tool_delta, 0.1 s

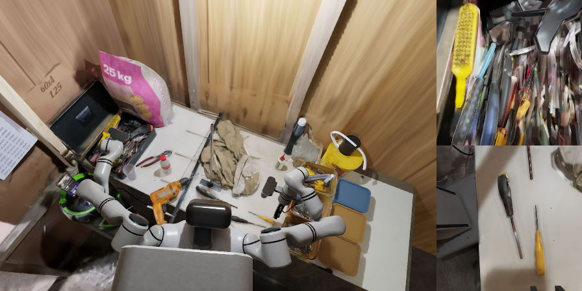R 299 1239 365, -6 99 -16, 44 17 88, 27. L -514 1266 680, -23 91 35, 91 33 -26, 15. Camera 1373, 2 86 51, 100 -2 0

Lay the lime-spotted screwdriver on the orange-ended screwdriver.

R500500500500500500501 L485497493500499500485
